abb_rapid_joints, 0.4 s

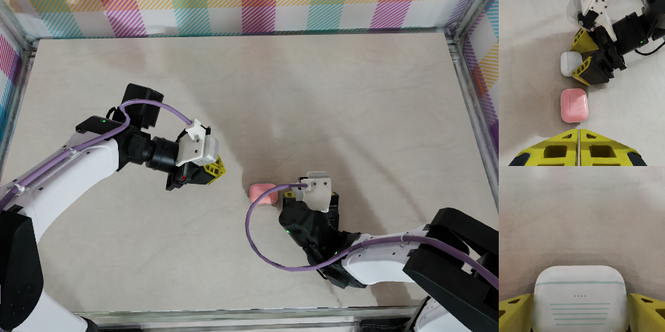R joints 49 98 24 27 38 34, 290 -128 16, 82 0 -57, 1 -100 1, 60. L joints -19 100 67 -35 56 64, 298 52 141, -9 -86 -51, -100 9 2, 0. Camera -6 2 812, 42 -1 -91, -3 -100 -1
T_ROB_R: MoveAbsJ [49.4,97.5,24.3,26.6,38.4,33.9], vmax, fine, tool0;
T_ROB_R: g_MoveTo 59.7;
T_ROB_L: MoveAbsJ [-19.5,99.7,67.0,-35.2,56.4,63.5], vmax, fine, tool0;
T_ROB_L: g_MoveTo 0.0;

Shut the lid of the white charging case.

T_ROB_R: MoveAbsJ [49.7,96.6,24.1,25.7,38.6,34.2], vmax, fine, tool0;
T_ROB_R: g_MoveTo 74.8;
T_ROB_L: MoveAbsJ [-19.5,99.9,67.0,-35.2,56.4,63.5], vmax, fine, tool0;
T_ROB_L: g_MoveTo 41.6;
